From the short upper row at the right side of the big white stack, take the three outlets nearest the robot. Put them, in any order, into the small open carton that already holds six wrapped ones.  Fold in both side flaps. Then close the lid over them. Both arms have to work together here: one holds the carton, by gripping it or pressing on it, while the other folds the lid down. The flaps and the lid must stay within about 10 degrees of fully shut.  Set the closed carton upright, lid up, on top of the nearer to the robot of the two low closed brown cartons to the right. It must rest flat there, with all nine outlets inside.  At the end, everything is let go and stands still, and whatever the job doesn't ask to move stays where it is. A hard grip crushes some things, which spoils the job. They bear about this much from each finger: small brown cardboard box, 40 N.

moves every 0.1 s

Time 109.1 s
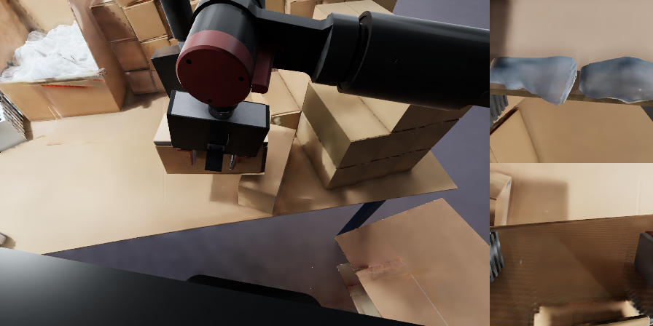C552 R485593323482596519402482500070e566524290 L484592351518598492402518500069e431498302 E510552

R501499504 L500500496
R500498503 L500500497
R501498504 L500500497
R507498505501496500500 L503500497499496501500
R512498505501491500500 L505500497499491501500
R515499506501489500500 L506499498499489500500
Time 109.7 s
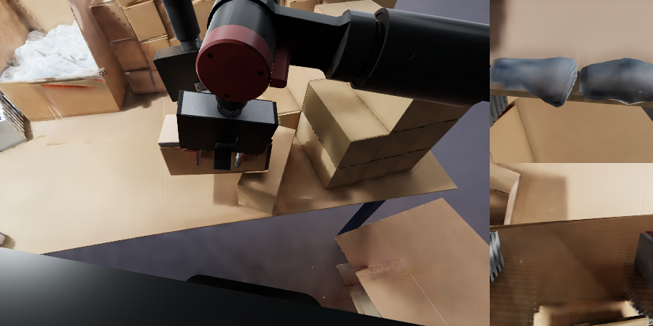C552 R487593324481596518402482494070e568524291 L484592352518598493402518494069e432498301 E510552

R510499506501493500500 L504499497499493500500
R509498506501494500500 L504500497499493500500
R512498506501491500500 L505500497499490499500
R514498507501489500500 L506500497498489499500
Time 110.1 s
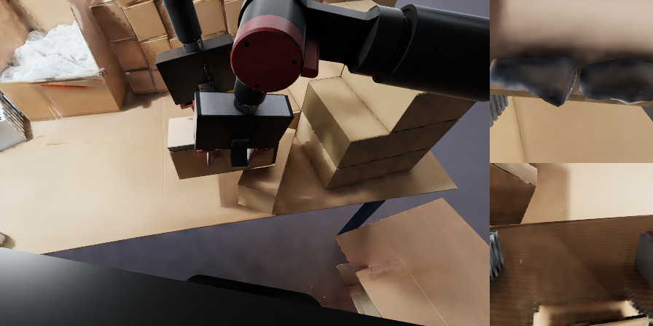C552 R492592326479597516404482480070e574523293 L485591354519598496404518480069e432496301 E510552

R509498506501494501500 L505499497498494500500
R509499505501494501500 L505499496499494500500
R512499506501491500500 L506500496499490500500
R513498507501490500500 L507500497499489500500
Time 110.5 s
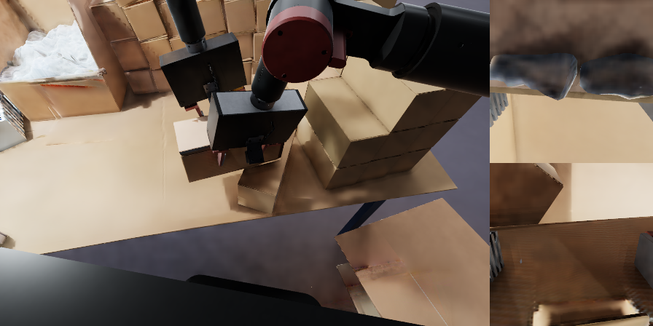C552 R497593328477597513407483468070e579524295 L487591354519598498407518469069e434495300 E510552

R508498506501494501500 L505500496499493499500
R508498506501494501500 L505499496498493499500
R511498507501492501500 L507499496498491500500
R513498507501490501500 L508500496499489500500
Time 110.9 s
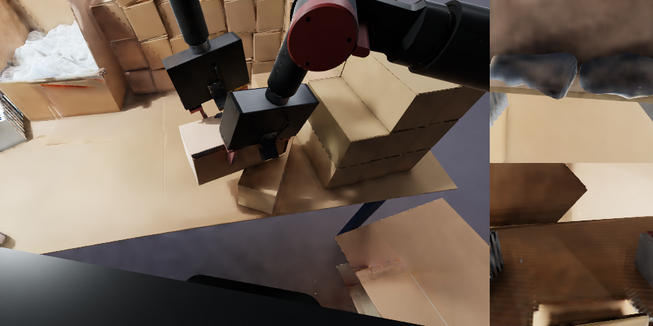C552 R502593329476596510412482457070e585526296 L488591354520598500411518458069e437495298 E510552

R508498506501494501500 L506500496499493499500
R507498506500494501500 L506499496499493499500
R510498506500491500500 L507499496499491499500
R512498507501491501500 L508500496499490499500
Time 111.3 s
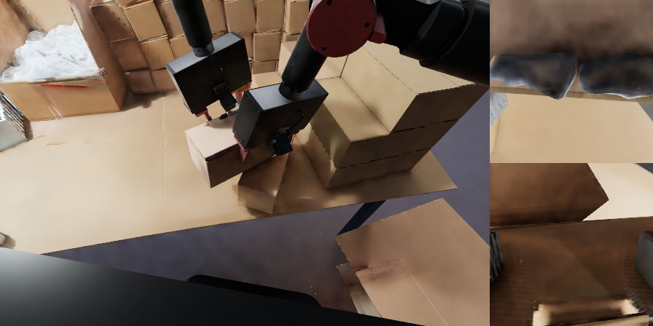C552 R506593331475597507418483445070e588527297 L490591354520598503418518447069e439494295 E510552

R506498506501495501500 L506500496498493500500
R506498506500494501500 L507499496499493500500
R509498506500491501500 L508499495499490499500
R512499508501490501500 L509499495499489499500
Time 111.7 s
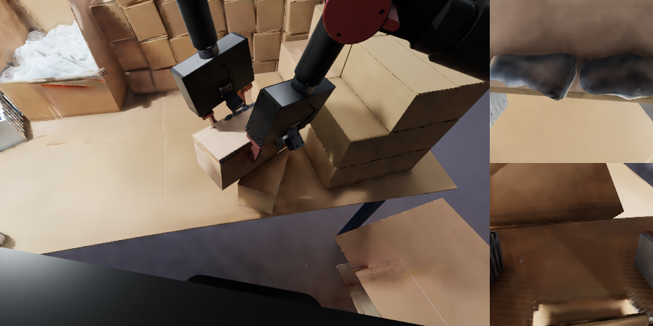C552 R511593332474596504425482436070e592529297 L492591353519598505425518437069e442494293 E510552

R506498506501494501500 L507499496499494499500
R505498505500494501500 L508500496499493499500
R508498506500492501500 L509500496499490499500
R510498507501490501500 L510499496499489499500
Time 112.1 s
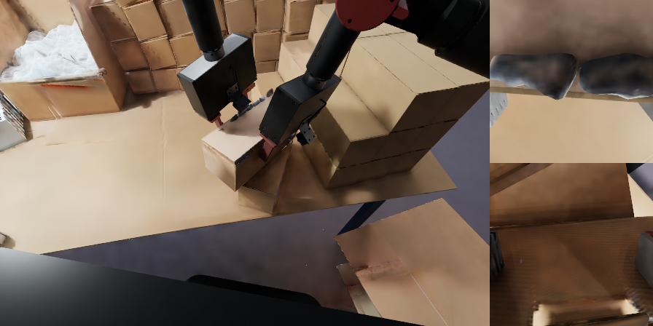C552 R515593334474597501433482428070e594530298 L494591353518598507432518429069e445494290 E510552

R505498506501495501500 L507499496499494499500
R504498505500495502500 L507499496499494499500
R506498506500493502500 L509499495499492499500
R507498506500493501500 L510499495499492499500
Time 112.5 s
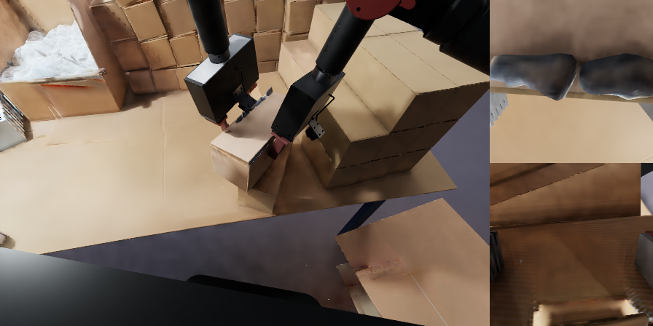C552 R520593336474596497443482420070e595532298 L496592352517598509442518420069e448495287 E510552

R505498505500494501500 L509500496499493499500
R504498505500494501500 L508500496499493499500
R503498505500495501500 L508499496499494499500
R502498504501496502500 L508499496499495499500
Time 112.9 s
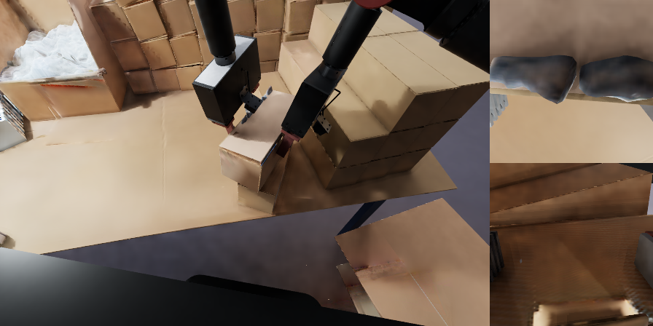C552 R523593338474596495450482415070e595532298 L498592351517598511450518416069e451496286 E510552

R502498504501496502500 L507499496499495499500
R502498504500496501500 L507499497499495499500
R501498503500496501500 L507499497499496499500
R499498503500497501500 L506499496499497499500
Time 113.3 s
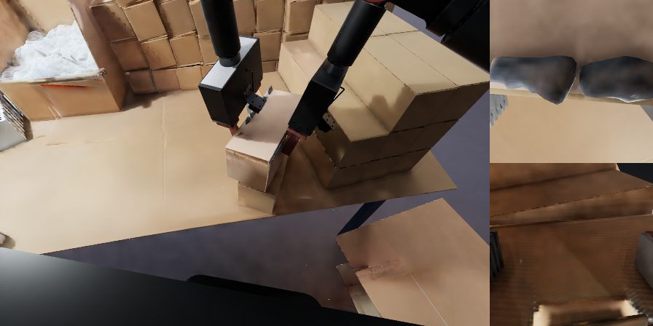C552 R525593339474596493456482412070e596533298 L500592351516598512456518412069e453497284 E510552

R499499503500497501500 L506499496499496499500
R499499502500498501500 L506499497499497499500
R499498502501498501500 L506499497499497499500e497499502
R499498503501497502500 L506499497499497498500e497498502
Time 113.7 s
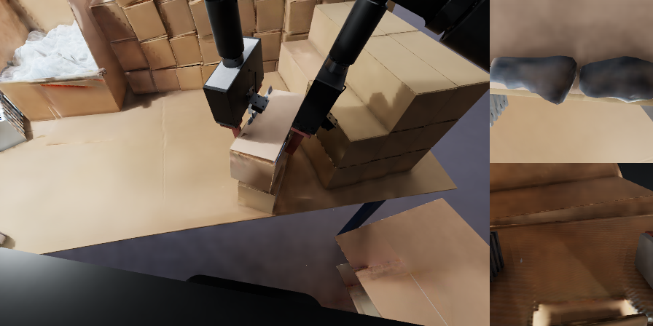C552 R527593340475596492460482410070e595533299 L500592350515598512460517410069e454497284 E510552

R499498503500497502500 L506500497499497498500
R499498503 L506499497500497499500
R499498502500498501500 L506499497500498499500
R499499502 L506499497499498499500
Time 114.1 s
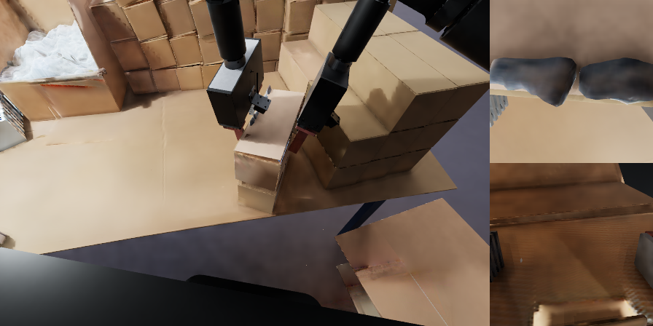C552 R528593341475596491464482408070e595533299 L501592350515598513464517408069e454497283 E510552

R499499502500498501500 L506499497499497499500
R499498502500497501500 L506499497499497499500e497499502
R499498503 L506499497499497499500e496498503
R498498502500499501500 L505499497
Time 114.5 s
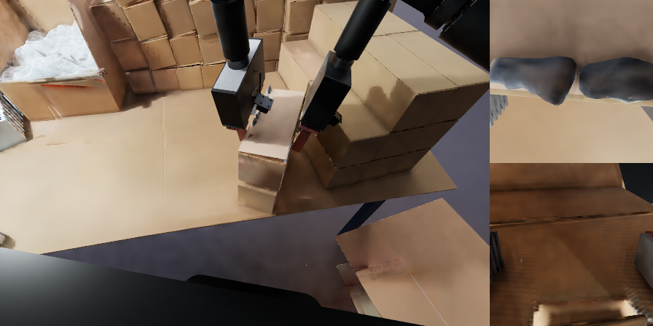C552 R529593342475596490468482407070e594533299 L502592350514598513468517407069e454497284 E510552

R497499501 L504499498
R496499500 L504499498
R496498500 L504499498
R496498501 L504499498
R496499501 L504499498
R496499501 L503499498
R495498501 L503499498
R495498500 L504499498
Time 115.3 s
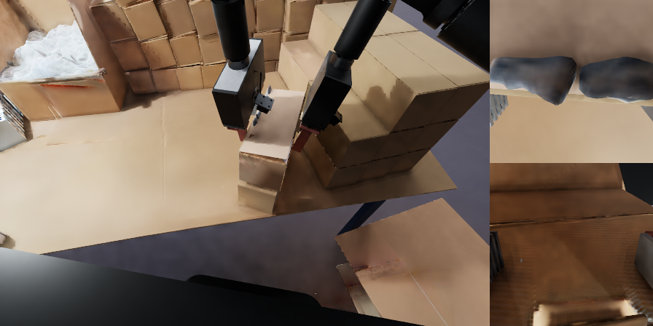C552 R529593342476596489468482407070e594533299 L502592350514598513468517407069e454498284 E510552

R496499500 L504499498
R496499501 L504499498
R496498501 L504499497
R496498500 L503499498
R495500500 L503500497
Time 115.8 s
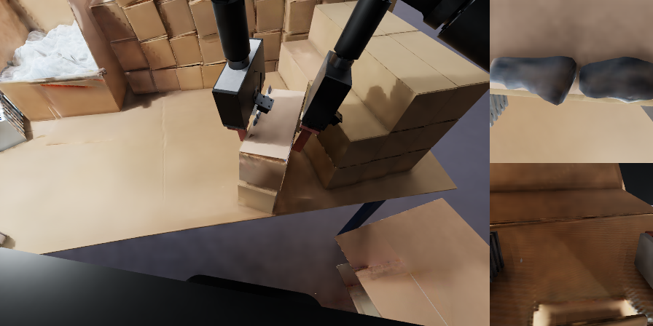C552 R529593342476596489468482407070e594533299 L502592350514598513468517407069e454498284 E510552

R494501500 L503501497
R494502499 L502502497
R495501500 L502502497
R495500500 L503501497
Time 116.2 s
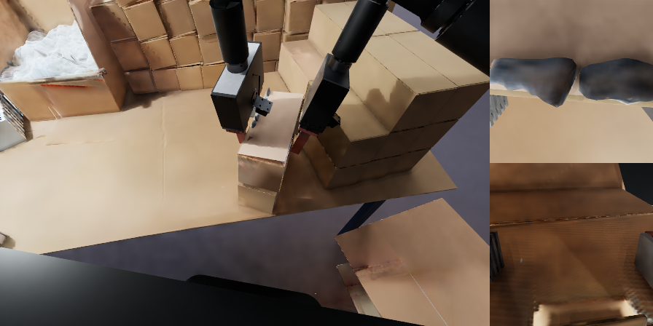C552 R529594341476596489468482407070e594534299 L502593349514598513468517407069e454497283 E510552

R495501500 L503502497
R495502500 L503502497e494497503
R495501500 L503501497e494497504
R495501500 L503502498
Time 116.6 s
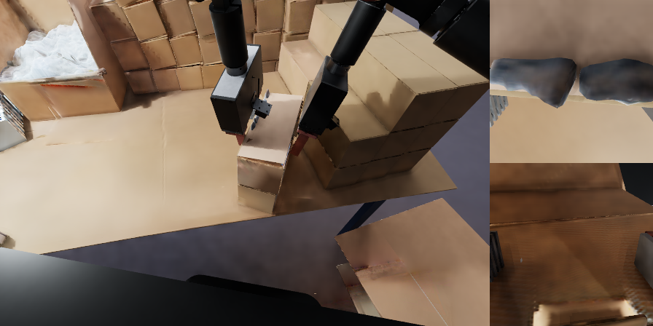C552 R528595341476596489468482407070e594535299 L501594349514598513468517407069e453497284 E510552

R495502500 L503502498
R495502500 L503502497
R495501501 L503502497
R496501501 L503502498
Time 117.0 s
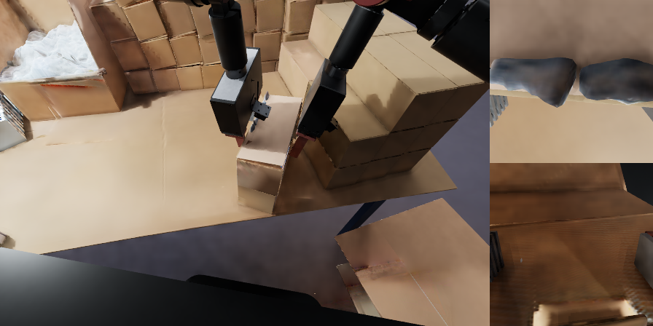C552 R528596341476596489468482407070e595535299 L501596349514598513469517407069e453497284 E510552

R496501500 L503502498
R495502500 L504502497
R496502501 L504502498
R496502501 L503503498
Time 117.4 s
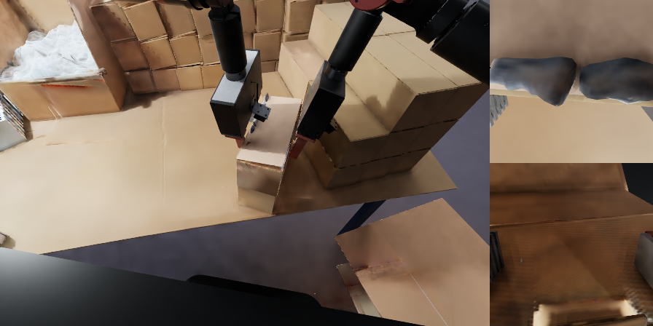C552 R528597341476596490468482407070e595536299 L501597349514598513468517407069e453497285 E510552

R496502501 L503503498
R500500500500500500500 L500500500500500500500
R500500500 L500500500
R499500500 L501500499
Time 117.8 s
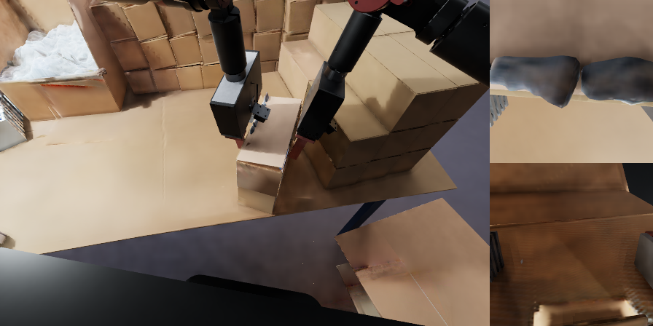C552 R528598341476596490468482407070e595536299 L501597349514598513468517407069e453497285 E510552

R499499499 L500499499
R499499499 L500499499
R500499499 L500499500
R501499499 L499499500
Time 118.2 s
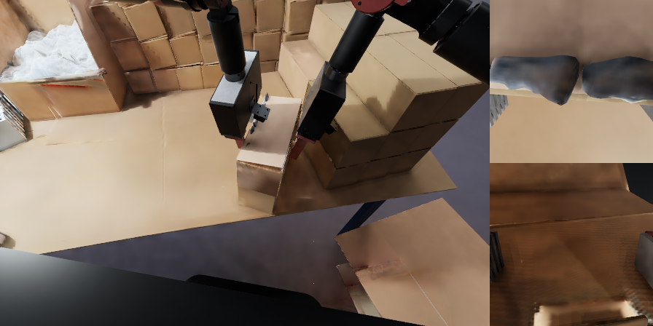C552 R528597341475596490468482407070e596536299 L501597349515598513468517407069e453497285 E510552

L499499500
hold
R502499498 L496500501
R506499497 L492500502
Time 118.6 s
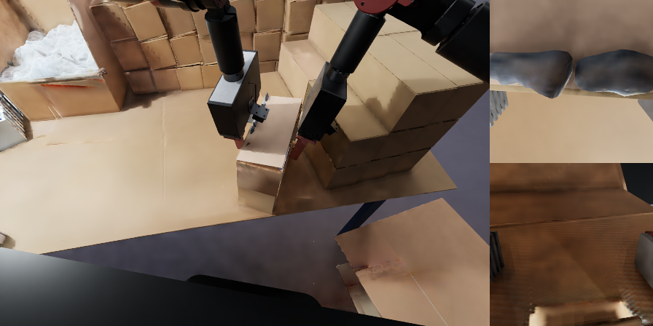C552 R528597340474596490468482407070e597536299 L500597348515598512468517407069e452496285 E510552

R509499497 L492499502
R509499498 L492499503
R507487498 L493486503
R506474498 L494473502
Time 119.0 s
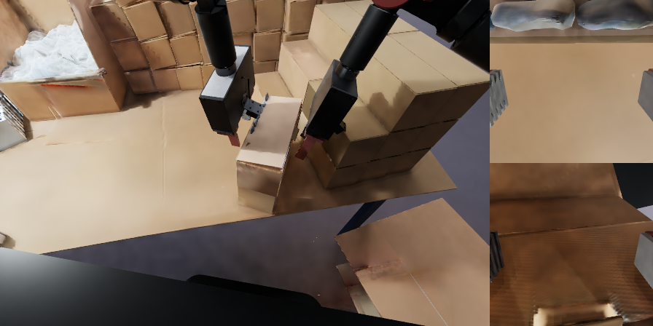C552 R531594339474596490468482407070e600534298 L497593349515598512468517407069e449495285 E510552

R504464499 L496464502
R504461499 L496461501
R503460498 L496460501
R503460498 L496460501
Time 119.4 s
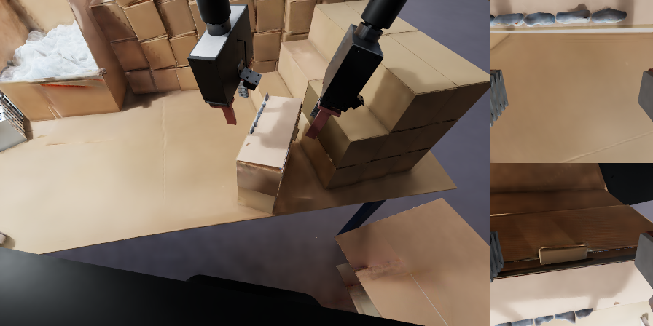C552 R533577339474596490468482407070e598526296 L496577350515598512468517407069e447491283 E510552

R501477499 L498477501
R500493500 L499494501
hold
hold
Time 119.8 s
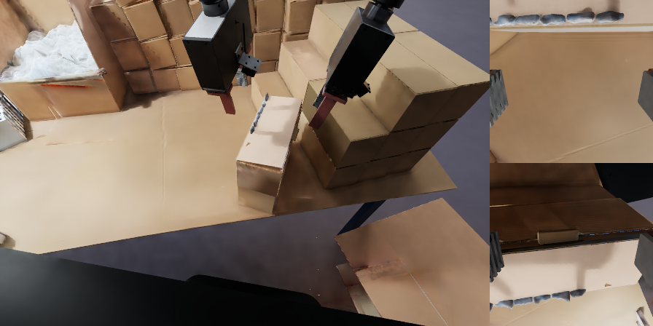C552 R533573338473596490468482407070e596523295 L495573350516598513468517407069e446491282 E510552

hold
hold
hold
hold
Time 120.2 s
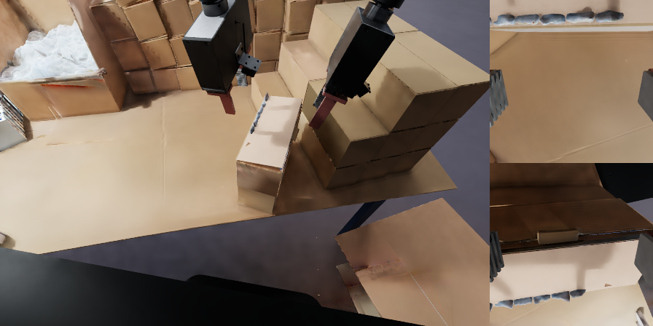C552 R533573338473596490468482407070e596523295 L495573350516598513468517407069e446491282 E510552

hold
hold
hold
hold
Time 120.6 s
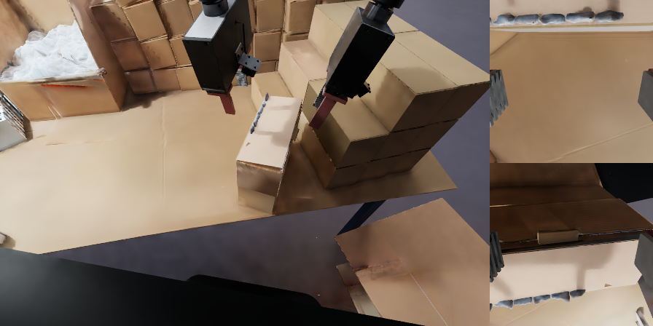C552 R533573338473596490468482407070e596523295 L495573350516598513468517407069e446491282 E510552

hold
hold
hold
hold
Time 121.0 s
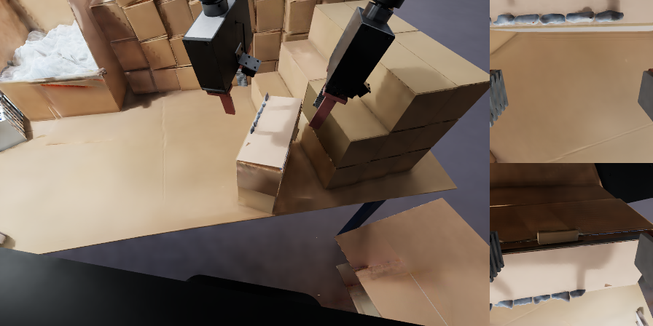C552 R533573338473596490468482407070e596523295 L495573350516598513468517407069e446491282 E510552

done
